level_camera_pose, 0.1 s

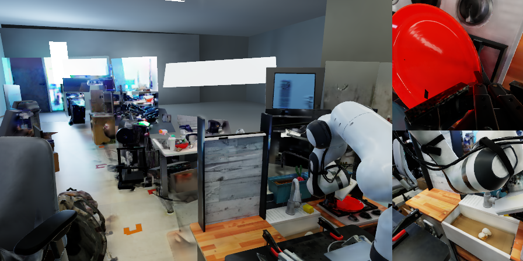R 743 692 1190, 40 89 22, -76 46 -47, 3. Camera 747, 0 23 97, 100 0 0
R686673548540589522424546453003

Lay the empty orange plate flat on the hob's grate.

R686674548540589523425546453024
